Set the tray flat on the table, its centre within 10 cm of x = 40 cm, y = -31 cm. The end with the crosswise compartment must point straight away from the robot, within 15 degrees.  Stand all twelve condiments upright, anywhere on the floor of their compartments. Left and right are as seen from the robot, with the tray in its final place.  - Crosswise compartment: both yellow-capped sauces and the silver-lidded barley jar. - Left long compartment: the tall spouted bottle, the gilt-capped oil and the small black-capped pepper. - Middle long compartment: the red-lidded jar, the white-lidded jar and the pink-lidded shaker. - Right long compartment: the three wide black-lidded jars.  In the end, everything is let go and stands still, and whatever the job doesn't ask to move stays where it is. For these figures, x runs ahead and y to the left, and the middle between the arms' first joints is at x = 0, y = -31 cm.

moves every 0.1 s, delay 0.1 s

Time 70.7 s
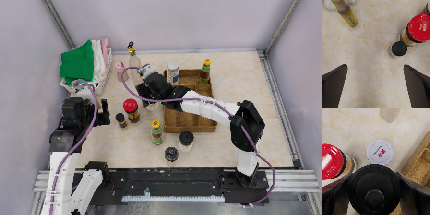C560 R479691383452556567582500558064 L430680353499557582600501500088

R551481511495508495490
R566483517494510495490
R580491522493511495490
R587496523493511495490
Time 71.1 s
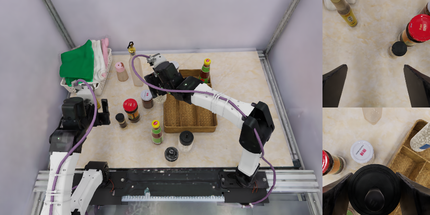C560 R496681390459557571587501549064 L430680353499557582600501500088

R587504526496509496490
R584515526497507496490
R580530524496505496490
R575536526497504497490
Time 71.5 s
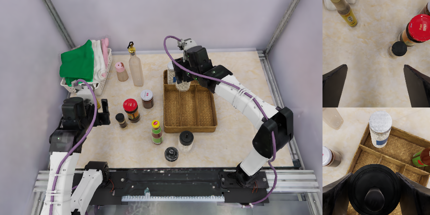C560 R529679402471558577594500535064 L430680353499557582600501500088

R561538523499502499490
R549536519501501500490
R526535510501499500490
R510535503500497499490
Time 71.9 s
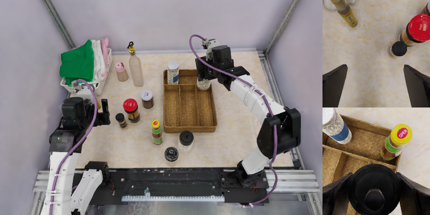C560 R547688408479559578596499527064 L430680353499557582600501500088

R498525500500496500490
R496517499500497500490
R497512499
R497511499
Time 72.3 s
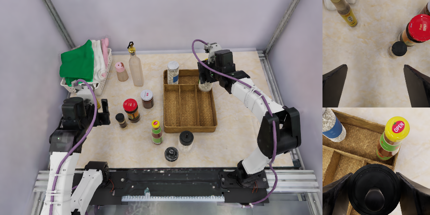C560 R547691409477558578596499529064 L430680353499557582600501500088

R498513497
R499514496497498500490
R499513496497498500490
R499510497
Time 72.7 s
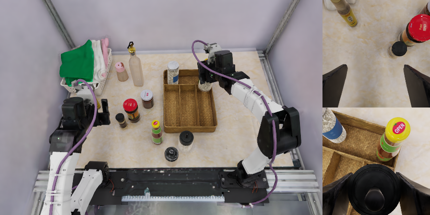C560 R546693408476558578595499530064 L430680353499557582600501500088

R498506499
R499503500
R500502501
R500502501
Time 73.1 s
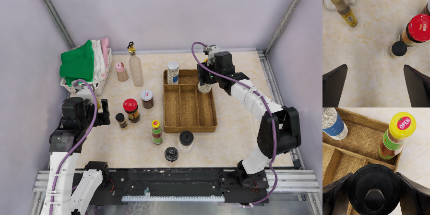C560 R546693407475559577595499531064 L430680353499557582600501500088

R500502501
R500502501
R500502501
R500502501
R500502501
R500502501
R500502501
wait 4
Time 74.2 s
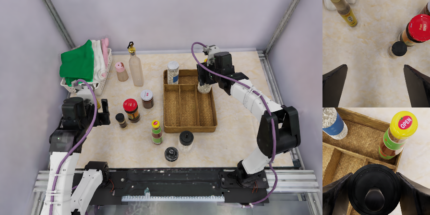C560 R546694408475559577595499531064 L430680353499557582600501500088

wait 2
R500502501501500500490
R500507501502500501490
R500522501
R500537500
R501549498
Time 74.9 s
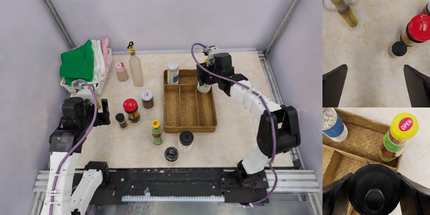C560 R546698408474557578595499532064 L430680353499557582600501500088

R501551500
R501538502
R501524504503501500490
R501512503504501500490
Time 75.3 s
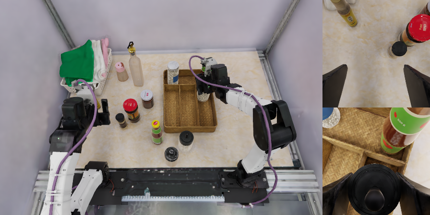C560 R546714406475561575595500532064 L430680353499557582600501500088

R502509501503501500490
R503508499
R503509498
R503507498
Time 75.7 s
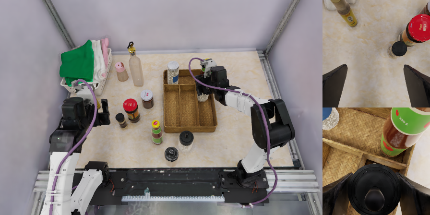C560 R546714408475558577595499532064 L430680353499557582600501500088

R503507497
R503507497
R503507497
R503507497
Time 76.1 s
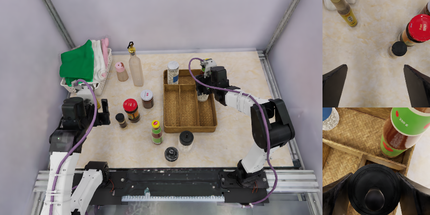C560 R546714408474558578595499532064 L430680353499557582600501500088

R503507496
R502507496
R502507495
R502507495497500499490
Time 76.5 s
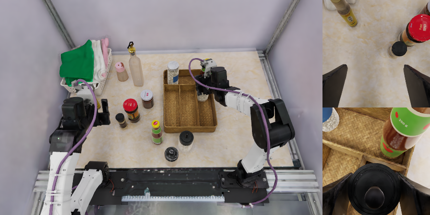C560 R546714408474556578595499532064 L430680353499557582600501500088

R502507495497500499490
R502507495497500499490
R502507495497500499524
R502507495497500499524
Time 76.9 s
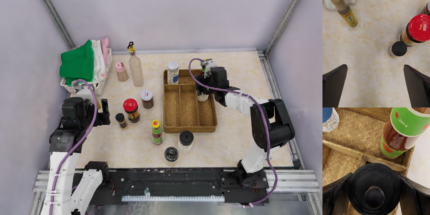C560 R546714408474556579595499532064 L430680353499557582600501500088

R502507495497500499522
R501503498
hold
hold
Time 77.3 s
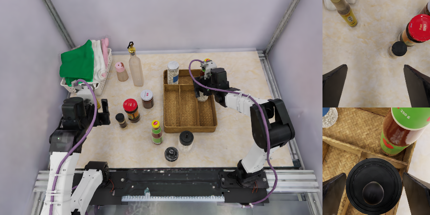C560 R546716407475558577595499532086 L430680353499557582600501500088

hold
R500491500499500500500
R500482499498500500500
R500467500
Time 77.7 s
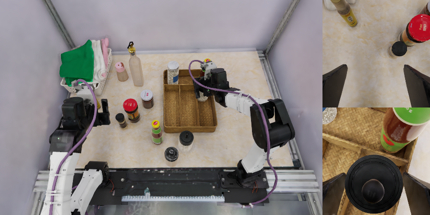C560 R546717406475561575595499532086 L430680353499557582600501500088

R500452501
R496436495502496502500
R492425488503491503500
R485429471504481503500
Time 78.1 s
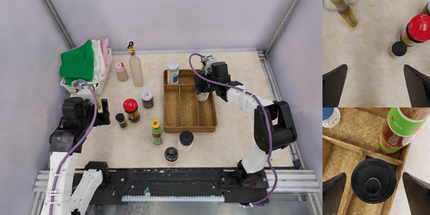C560 R546704406474561575594499533086 L430680353499557582600501500088

R480438456503472503500
R473454440502466502500
R468463432501463502500
R462470425501463502500
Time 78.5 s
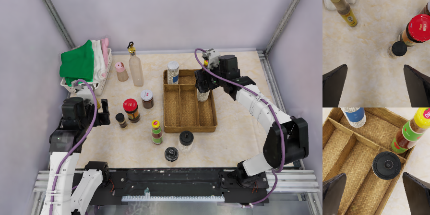C560 R542687394456558569584500554086 L430680353499557582600501500088

R458477418500464501500
R456486413499464501500
R459493412498465500500
R464500415497465499500
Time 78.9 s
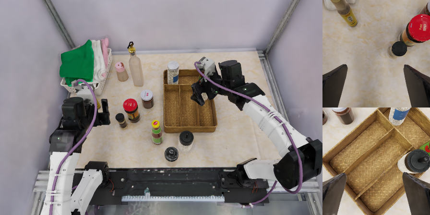C560 R530679371435556552562500578086 L430680353499557582600501500088

R466505417497464499500
R470512420497463498500
R473518423497462498500
R477518435498466499500
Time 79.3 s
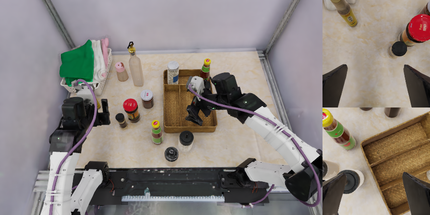C560 R521681349423558527533500595086 L430680353499557582600501500088

R479516446500469501500
R486520464501479501500
R492523477501487501500
R495516487502492502500
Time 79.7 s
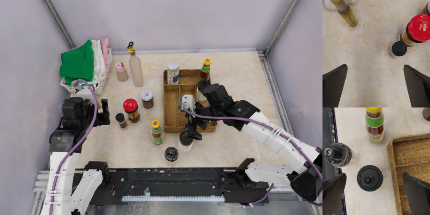C560 R517689337421561508512502599086 L430680353499557582600501500088

R494504493503495504500
R492493496504495506500
R492491496503495506500
R493493495502495505500
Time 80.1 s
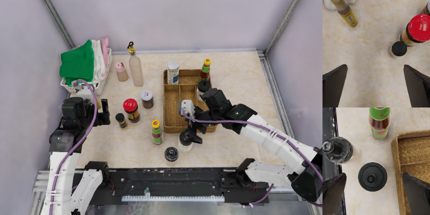C560 R517692337421561508511501599086 L430680353499557582600501500088

R494494494502496504500
R495495494501496503500
R496496495501497502500
R498498498
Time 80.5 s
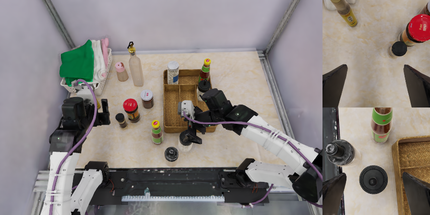C560 R516690336419559506508500600086 L430680353499557582600501500088

hold
hold
hold
hold
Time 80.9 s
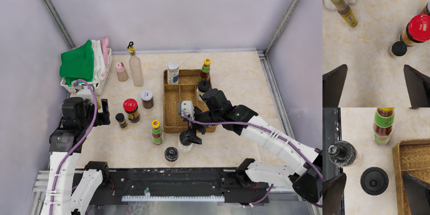C560 R516690336419558506507500600086 L430680353499557582600501500088

R499509502500501501500
R497517503501501502500
R497532502
R497539503
R497541504
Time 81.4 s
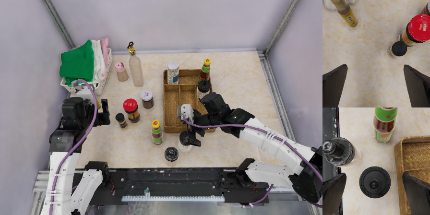C560 R516700335419559505507501600086 L430680353499557582600501500088

R496541505502501503500
R496536505501501502500
R497532505
R497516506
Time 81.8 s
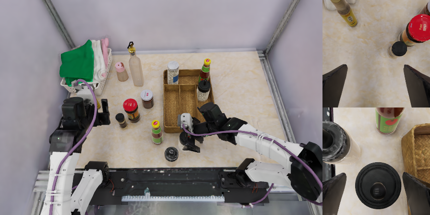C560 R516713334420559504506501600086 L430680353499557582600501500088

R497506506
R497499506
R498499505
R500501503
